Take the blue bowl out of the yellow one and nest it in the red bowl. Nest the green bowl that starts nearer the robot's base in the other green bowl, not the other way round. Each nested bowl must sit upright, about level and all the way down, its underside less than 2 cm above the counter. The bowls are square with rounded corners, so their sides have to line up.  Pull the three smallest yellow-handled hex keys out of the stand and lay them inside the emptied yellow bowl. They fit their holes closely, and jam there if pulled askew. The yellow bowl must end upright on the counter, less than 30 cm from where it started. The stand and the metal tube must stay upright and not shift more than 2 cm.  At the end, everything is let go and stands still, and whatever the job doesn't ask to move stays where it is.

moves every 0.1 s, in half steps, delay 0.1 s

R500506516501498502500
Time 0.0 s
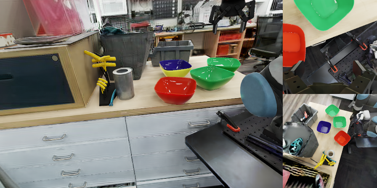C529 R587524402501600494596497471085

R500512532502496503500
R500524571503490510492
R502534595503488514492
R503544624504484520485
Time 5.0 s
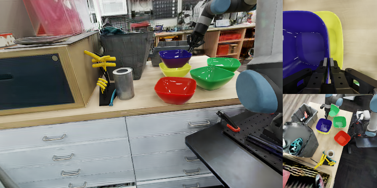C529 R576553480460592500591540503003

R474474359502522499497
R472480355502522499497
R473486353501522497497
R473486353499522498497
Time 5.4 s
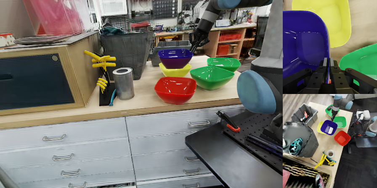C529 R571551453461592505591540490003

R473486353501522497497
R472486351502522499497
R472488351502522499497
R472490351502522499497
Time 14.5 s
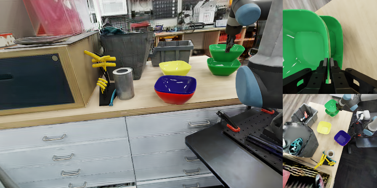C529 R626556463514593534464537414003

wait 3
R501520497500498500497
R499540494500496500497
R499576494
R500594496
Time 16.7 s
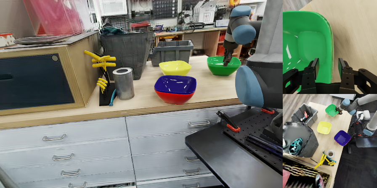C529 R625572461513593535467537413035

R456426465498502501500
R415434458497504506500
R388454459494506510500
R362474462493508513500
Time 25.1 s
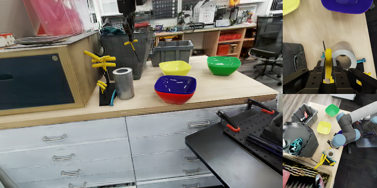C529 R493524433507598518488519403011

R625514593514458463490
R625516593515458464490
R621534591513458465490
R618548590513458465490
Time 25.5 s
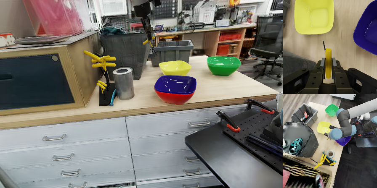C529 R518528452524591533523527407011

R607576582512462468490
R598590574513466470490
R586612564511468474490
R579622559509470475490
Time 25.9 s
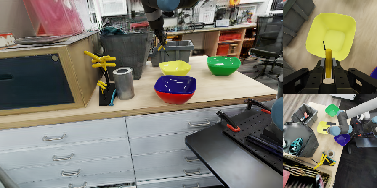C529 R534542464531584545546528416011

R569620551507474476490
R565612547506476478490
R548582533505482484490
R536560524503488489490
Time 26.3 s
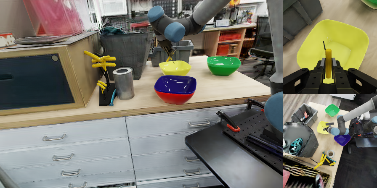C529 R545562473534577555563525427011

R516530509502496495490
R509518504
R504508500
R504508500
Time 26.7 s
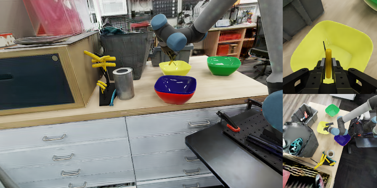C529 R546564474534576556565524428011

R503508501
R503504501
hold
hold
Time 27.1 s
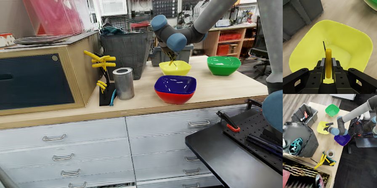C529 R547565474534576555564524427011

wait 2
R500514500
R499528498
R499554498
R501570497
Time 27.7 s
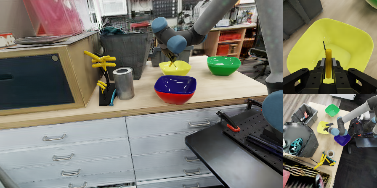C529 R547569474534576555564524427011

R499566498
R499550498
R499524498500500500517
R499512498500500500517
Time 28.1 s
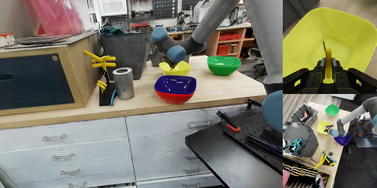C529 R547578474534576555564524427011

R499502498500500500517
R499502498500500500507
hold
hold
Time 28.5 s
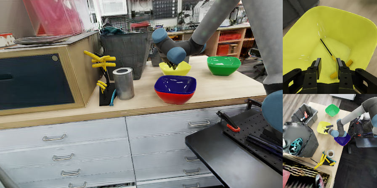C529 R547578474534576555564524427027

hold
hold
R494488490
R489476481
R467448457497504504500
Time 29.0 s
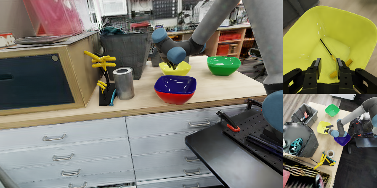C529 R546576471534576555564524427027

R448430440496510509500
R413428422492526523500
R394440419487538535500
R375454418484550545500
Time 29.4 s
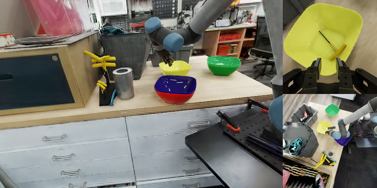C529 R533567459532582546551526418027

R372458418483552548500
R370462419483554548500
R369460417483554548500
R369462420483554548500
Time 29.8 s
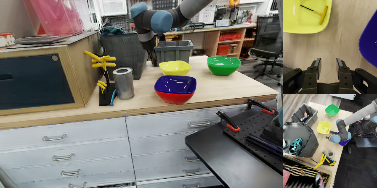C529 R507560442515595526506525403027

R369462420483554548500
R369466420483554548495
R368468418483554548495
R368470418483554548494
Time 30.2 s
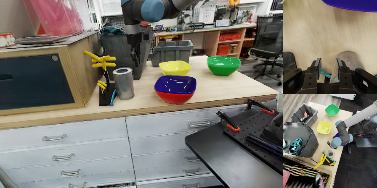C529 R486555429495599515472513405022

R368472418481554549500
R370480421482552546500
R372488425482550546500
R390520446487538535500
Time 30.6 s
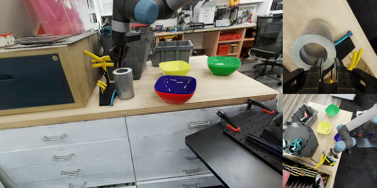C529 R460552414467594510439487422021

R409546464491528525500
R442556486495514512500
R462546494498506505500
R485524502
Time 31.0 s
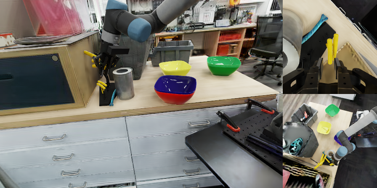C529 R450559411461591510433479429021

R493510499
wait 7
R494512501
R489528504
R484538504
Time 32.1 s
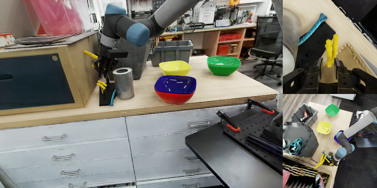C529 R448563411461591510433479428021

R484536504
R490522503
R497510502
R500502500500498500479
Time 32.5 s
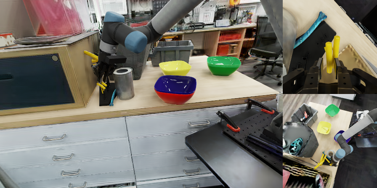C529 R446567411460591510434479428021

R500502500500498500479
R500502500500500500481
R501502502499500498489
R501502502499500498489
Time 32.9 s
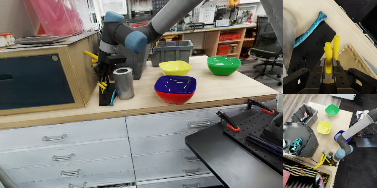C529 R446567411460591510434479428011

R500502500500500500489
hold
R502490499
R502476499
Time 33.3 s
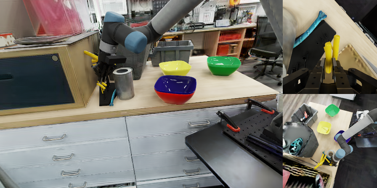C529 R446567411460591510434479428011

R502478499
R500486500
R500494500
R500494500
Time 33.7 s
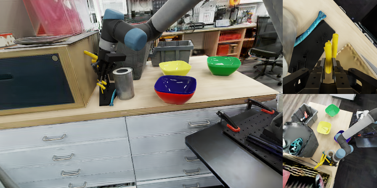C529 R446565411460591510434479428011

R500494500
R500494500
R500496500
hold
hold
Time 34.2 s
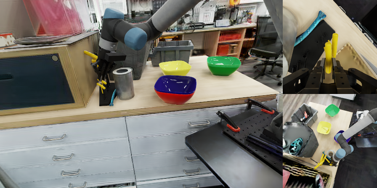C529 R446564411460591510434479428011

hold
R500484500
R500470500
R500460500
R498460501
R504458495
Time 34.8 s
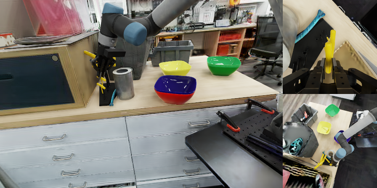C529 R446559411460591510434479428011

R512454489
R520424482501496497490
R522396478501492493490
R521376488504484486490
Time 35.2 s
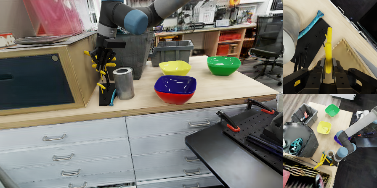C529 R449545409462592510435481427011

R518376499506480483490
R541404525511472478490
R567430543511468474490
R607470569512462468490
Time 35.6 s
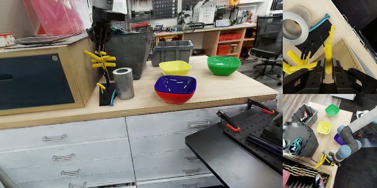C529 R459526414475596509448495415011

R623488583514460467490
R637506591515458464490
R635510590515458464490
R636512589513458465490
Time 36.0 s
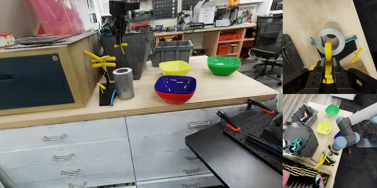C529 R480526428492599514470511405011

R636512589513460465490
R637512591513460465490
R637514591515460464490
R636526589513458465490
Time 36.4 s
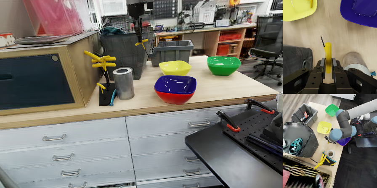C529 R507528446511597524503524403011

R633536587513460465490
R622562581511462466490
R618580576512462468490
R604606568511466471490
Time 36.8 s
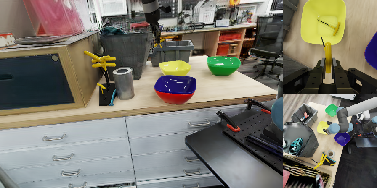C529 R530539461523591536532528409011

R597618563510468472490
R583622555509472475490
R577616549508474477490
R556588535506480483490
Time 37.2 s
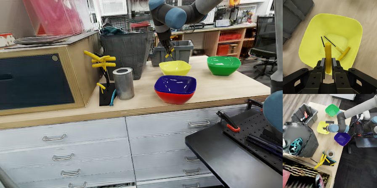C529 R543556470528585545550528418011

R541564525502486487490
R519532510500494496490
R511520503
R502508499
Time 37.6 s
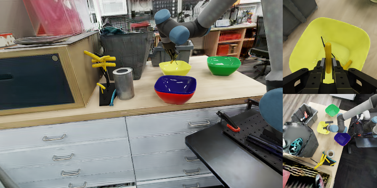C529 R548564474529582548556526421011

R502506499
R502506499
R502506499
R502504499
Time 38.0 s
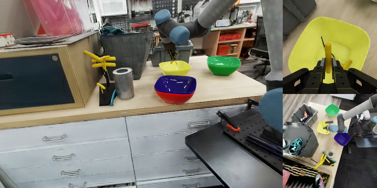C529 R548564474529583548556526421011

hold
hold
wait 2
R500514500
R500530500
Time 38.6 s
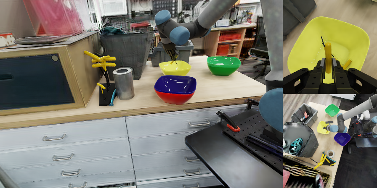C529 R548566473529583548556526421011

R500558500
R499576498
R499570498
R499550498
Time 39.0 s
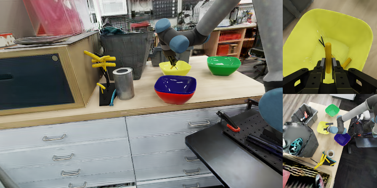C529 R548577473529583548556526421011

R500524500499500498517
R499512498499500498517
R498502501502500499517
R497500499502500499508
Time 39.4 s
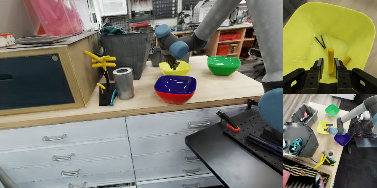C529 R548579473530582548556526421028

hold
hold
hold
hold
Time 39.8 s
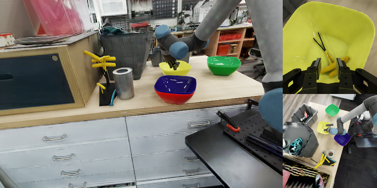C529 R548580473530582548556526421028

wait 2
R493484492
R489470483
R466440459498506505500
R448422440497510511500
R414424419495526523500
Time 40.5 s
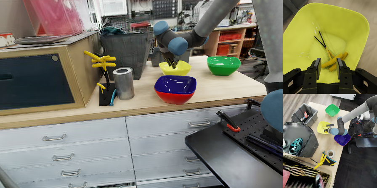C529 R541570465529584546551527418028

R394440412492538534500
R376454409489548543500
R373458408488550545500
R372462409488550545500
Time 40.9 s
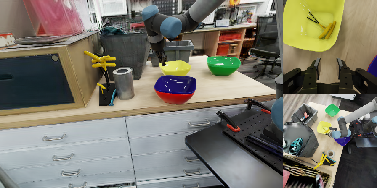C529 R522562451519592534523530407028

R372462409488552545500
R373464408488550545500
R371466407488552545500
R371470407488550545500
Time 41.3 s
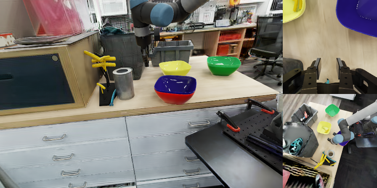C529 R496556432499597523478522405028

R369472408488552543500
R371478407488550543500
R369482408488550545500
R371492411488548545500
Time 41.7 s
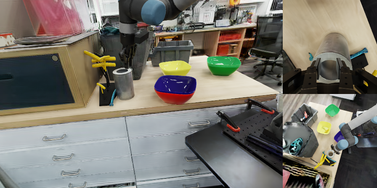C529 R475553417481596519449507414028

R373500415488548543500
R393530438491538533500
R407552460492528523500
R441560489497514511500
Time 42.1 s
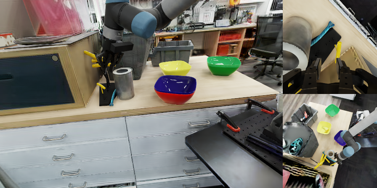C529 R454556405464591521430488430028

R463550500498506505500
R487528505
R495512503
hold
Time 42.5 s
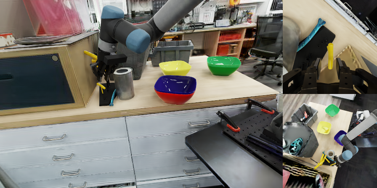C529 R450563405463590521428486432028

hold
R493514504
R489530509
R485540510
R486536508500502500500
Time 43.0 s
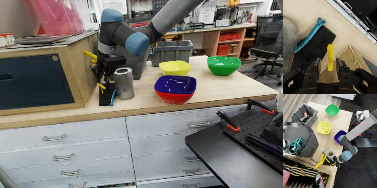C529 R448568406463590521428486432028

R490520506
R495508503
R499500503500500500472
R500502500500500500472
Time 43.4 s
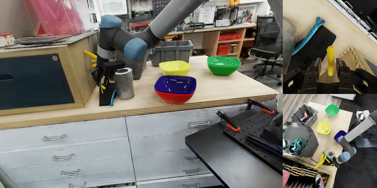C529 R447570407463590521427486433019

R500502500500500500474
R500502500500500500489
R501502502500500500490
R500502500500500500490
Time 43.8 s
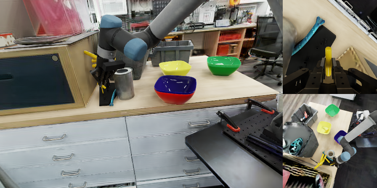C529 R447569407463590521427486433011

R500488500
R502476499
R500476500
R500486500
R498494501
R501494502
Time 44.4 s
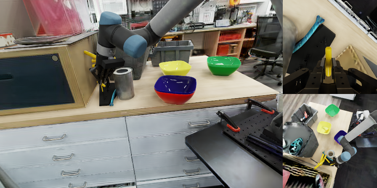C529 R447567407463590521427486433011

R500494500
R500494500
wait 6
R500486500
R500472500
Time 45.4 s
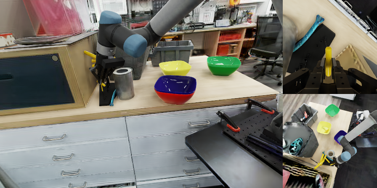C529 R447565407463590521427486433011

R500460500
R500458500
R498454501
R498452501
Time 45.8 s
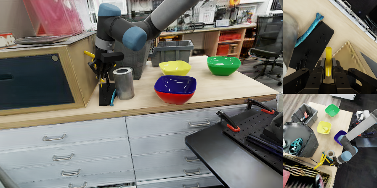C529 R447559407463590521427486433011

R498420501501498497490
R501390502501494493490
R506370506504490486490
R511376508505486484490
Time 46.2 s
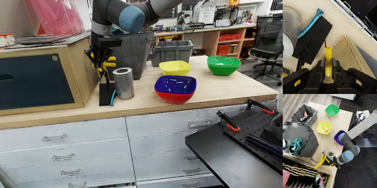C529 R448539407467592521430491430011

R542406527508482477490
R571432545509476475490
R608472571510474469490
R623490583511472466490
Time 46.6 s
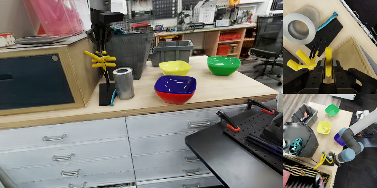C529 R461528416480596522441506420011

R635506590511474466490
R637508591511472466490
R636510589509472467490
R636510589510472465490
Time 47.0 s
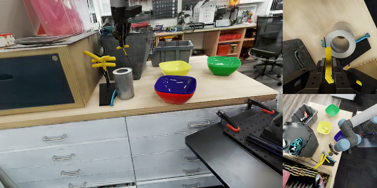C529 R483529430495596526456521413011

R636510589510474465490
R636510589510474465490
R635520587511472466490
R633530587511472466490
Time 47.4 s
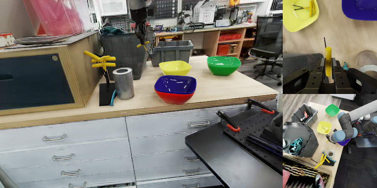C529 R507531446511594533478535409011

R628552582509474467490
R622568579509476467490
R610594571509476470490
R601608567509476470490
